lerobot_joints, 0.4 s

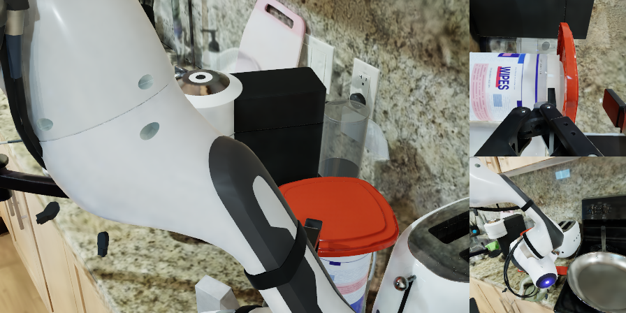R joints 20 31 -26 -134 120 87 -69, 577 180 226, 49 87 2, -2 -1 100, 54. Camera 347 -357 742, 19 81 -55, 97 -23 0
{"j1.pos": 20.4, "j2.pos": 30.8, "j3.pos": -25.8, "j4.pos": -134.0, "j5.pos": 119.5, "j6.pos": 86.5, "j7.pos": -69.1, "grip.pos": 61}

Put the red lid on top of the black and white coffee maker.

{"j1.pos": 21.0, "j2.pos": 29.9, "j3.pos": -26.0, "j4.pos": -134.1, "j5.pos": 119.3, "j6.pos": 88.4, "j7.pos": -67.9, "grip.pos": 4}
